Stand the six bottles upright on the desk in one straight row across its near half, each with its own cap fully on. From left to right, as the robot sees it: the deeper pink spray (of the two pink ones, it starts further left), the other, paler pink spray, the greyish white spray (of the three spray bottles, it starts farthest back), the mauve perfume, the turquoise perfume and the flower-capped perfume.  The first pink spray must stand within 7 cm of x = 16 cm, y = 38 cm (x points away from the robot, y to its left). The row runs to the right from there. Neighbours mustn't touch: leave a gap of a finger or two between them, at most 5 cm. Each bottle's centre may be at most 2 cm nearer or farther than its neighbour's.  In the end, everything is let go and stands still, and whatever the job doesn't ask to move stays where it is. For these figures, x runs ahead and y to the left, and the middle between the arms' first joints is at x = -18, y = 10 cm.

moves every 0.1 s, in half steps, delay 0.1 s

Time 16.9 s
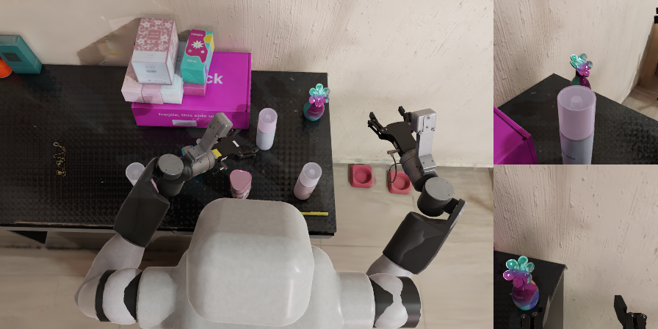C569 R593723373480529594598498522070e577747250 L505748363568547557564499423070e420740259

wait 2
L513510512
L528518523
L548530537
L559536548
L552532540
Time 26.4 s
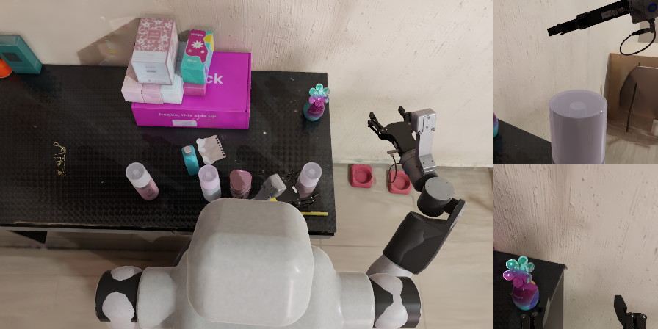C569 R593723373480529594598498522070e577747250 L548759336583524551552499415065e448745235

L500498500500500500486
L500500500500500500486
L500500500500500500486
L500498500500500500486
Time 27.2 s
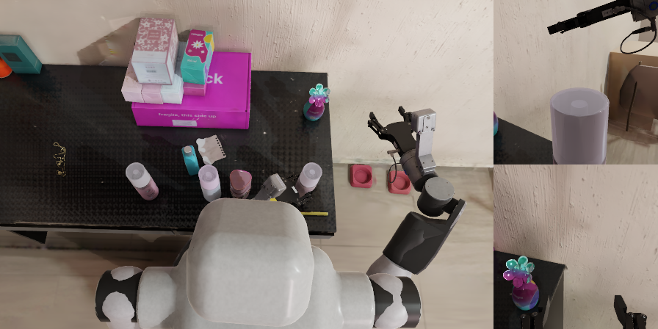C569 R593723373480529594598498522070e577747250 L548759336583524551552499415048e447745234

L491464488
L472456461502508499490
L454460436502514499490e427480472
L432480417500518500490e403464458
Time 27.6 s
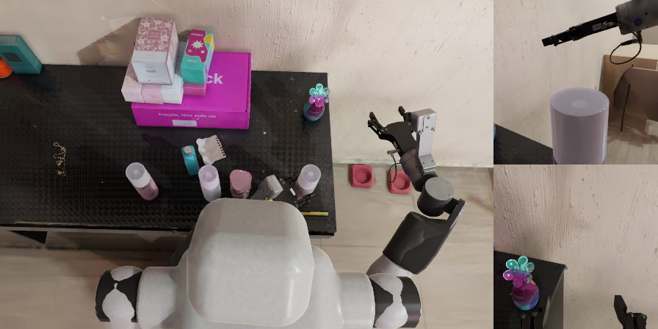C569 R593723373480529594598498522070e577747250 L544751329586524546547499412048e440742231

L423492405501522502490
L406500416501516502490
L393502432501508502490
L381508451500500504490
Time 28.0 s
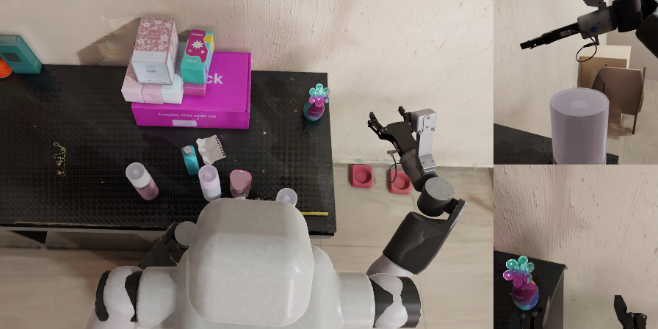C569 R593723373480529594598498522070e577747250 L529749314590522536537499407048e423732222

L378508465499494503490
L373508482499488503490
L371510493497486503490
L371510504498480505490
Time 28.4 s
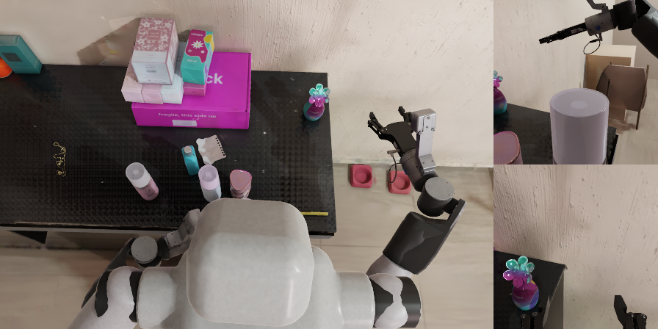C569 R593723373480529594598498522070e577747250 L501749309588522542543499410048e410712210

L370512513498474505490e507434450
L375510526499466503490e528454449
L378508540499458503490
L403506548498452501490
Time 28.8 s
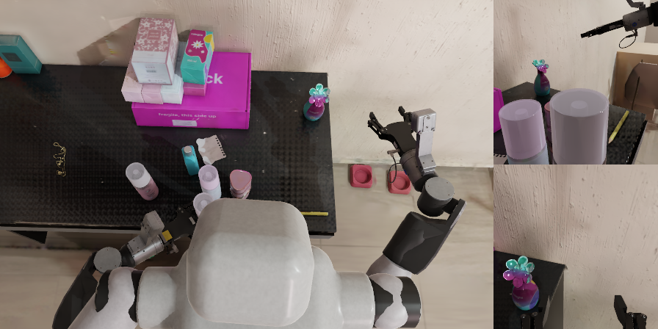C569 R593723373480529594598498522070e577747250 L475750314575524561563499422048e413702201

L426504552500450500490
L448502554500452500490
L464500557500452500490
L474504555501456497490
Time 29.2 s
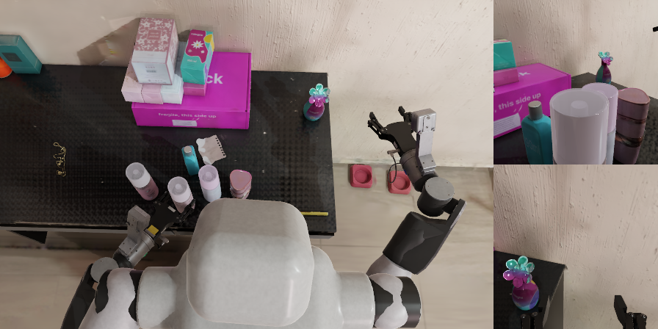C569 R593723373480529594598498522070e577747250 L462752326548526584587500450048e423705196

L477510552503460497490
L484520536503472497490
L491528523501484497490
L496526512500492500490
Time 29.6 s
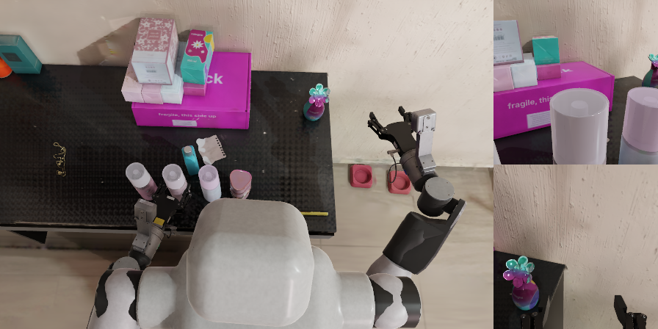C569 R593723373480529594598498522070e577747250 L459755333531524592595500468048e432712196

L498518505
L499508503
hold
hold
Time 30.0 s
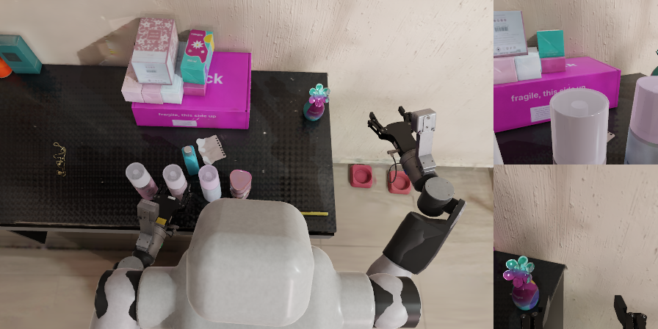C569 R593723373480529594598498522070e577747250 L458759334529524593596500471048e433714197

hold
hold
L497498499500498500523
L499498498500500500523
L501500497500500500517
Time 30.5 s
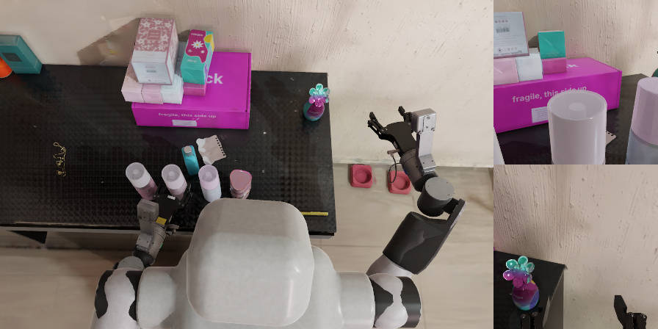C569 R593723373480529594598498522070e577747250 L458758334528524593596500471060e433714197

hold
hold
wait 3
R482504498500492500500 L494492485
R462508495498484501500 L490484468
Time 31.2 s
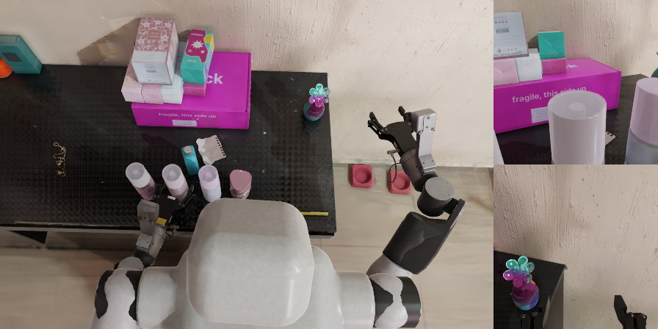C569 R592723373478529593597498524070e578747250 L458758333528524593596500471070e433711195

R435518493496474500500 L476474443
R417522489497466497500 L466472427
R399526487497458497500 L448480432498502501500
R389530484495454498500 L434484444
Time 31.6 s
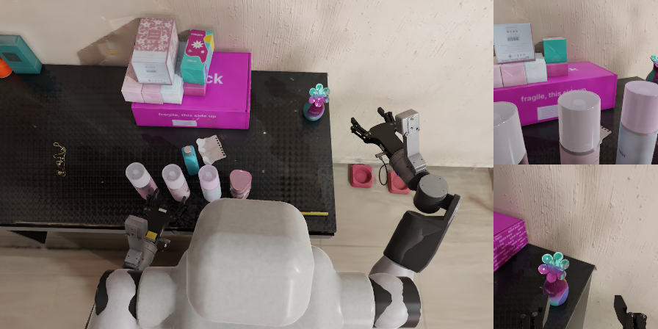C569 R575727371457531585589498546070e582746249 L452752321529523593596498471070e434699189

R385532484495452498500 L443482462e513452482
R384530487495452498500 L458480475e528468485
R384528487495452498500 L475484490
R384526487497452497500e554478540 L490494497
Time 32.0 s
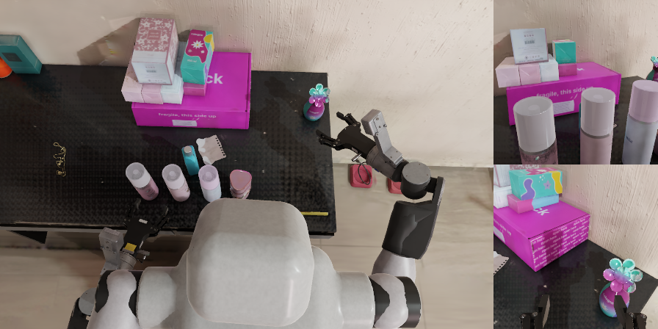C569 R551733367431534563567500574070e588744253 L443749315529524593596499470070e436691186

R385526486498452494500e557474549 Le528510496
R389532484497452493500 Le535514495
R385526484498452494500 L495496504
R384524487498452494500e516474588 L499496503
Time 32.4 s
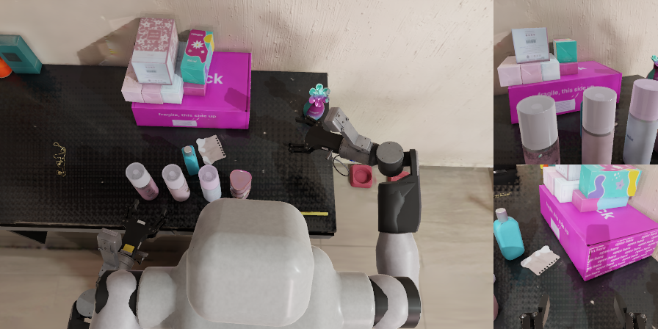C569 R526739363414538535538500592070e595740265 L442749315529524593596499471070e439691186

R384522488499452496500e511468596
R389526489500452494500
R386526488500452494500 Le523510498
R380520488500452496500 Le523510498
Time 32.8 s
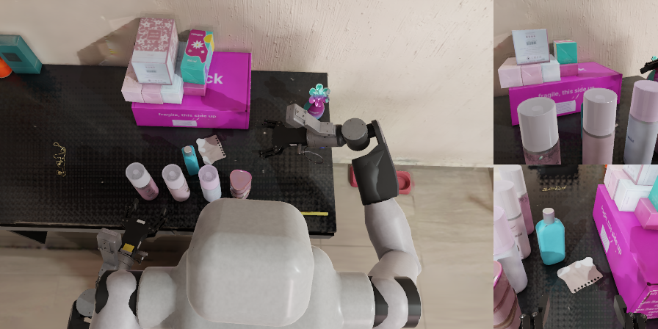C569 R506744360409540507508500600070e593735282 L443748315529524593595499470070e439692186

R391516490500456496500e451456602
R403514492501462497500e452450593
R433516498502472495500
R445510497501478497500
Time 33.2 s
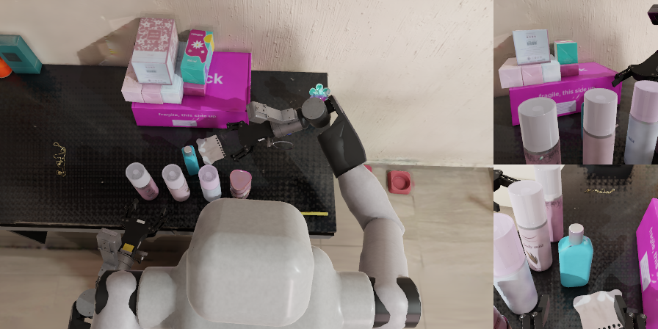C569 R484749357412543479477501597070e583728300 L443748315529524593596499470070e442693186

R472502500502488499500
R489498500e499488513
hold
hold
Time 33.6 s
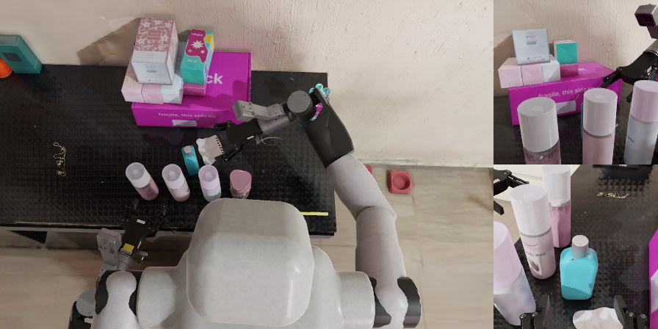C569 R480749356413543474471500596070e578725305 L443748315529524593595499470070e442693186

hold
hold
R483510496
R464520490
R438532479
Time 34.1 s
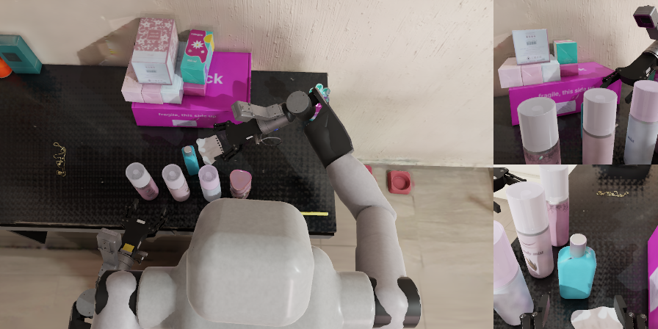C569 R478750357413543475472500596070e578725305 L443748315529524593595499470070e442693186

R423540472e473498508
R434534472e481492512
R456528480
R470514490
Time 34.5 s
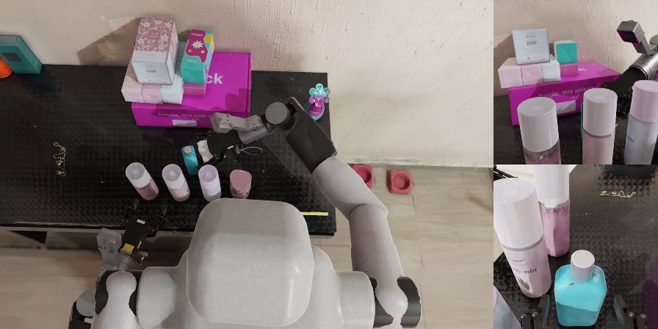C569 R466757352413543475472500596070e573725306 L443748315529524593595499470070e442693186

R477508490
R487506494e501490508
R494504496e505490509
R503504501
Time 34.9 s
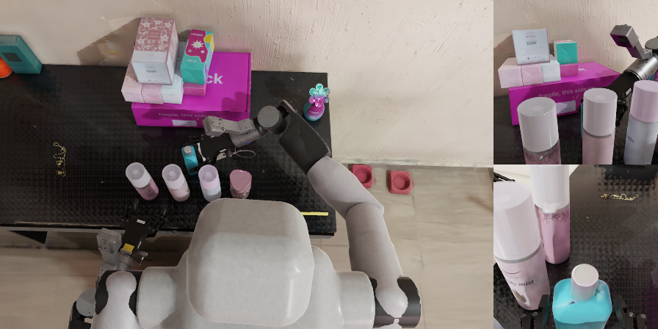C569 R462759351413543474471500596070e571725307 L443748315529524593595499470070e442693186

hold
hold
hold
hold
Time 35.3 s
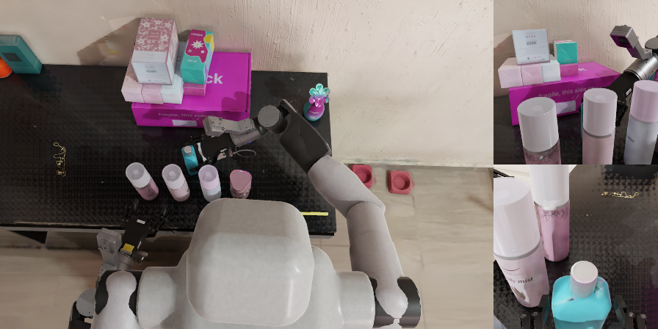C569 R462759351414543474471500596070e571724307 L443748315529524593595499470070e442693186

R499500498500500500493
R500500500499500498493
R500500500499500498486
R500498500500500500486
R499500498500500500486
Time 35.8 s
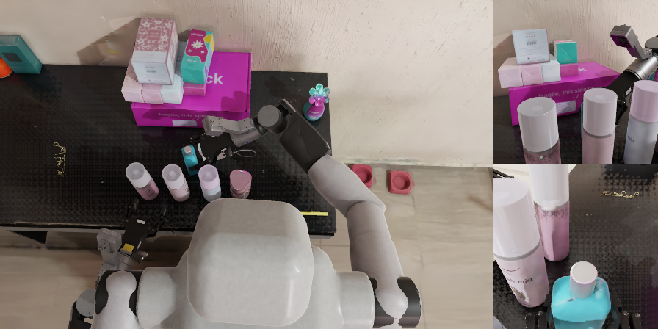C569 R462759351414544474471500596055e571724308 L443748315529524593595499470070e442693186

R500500500500500500486
R500500500500500500486
R500500500500500500493
R500500500500500500493
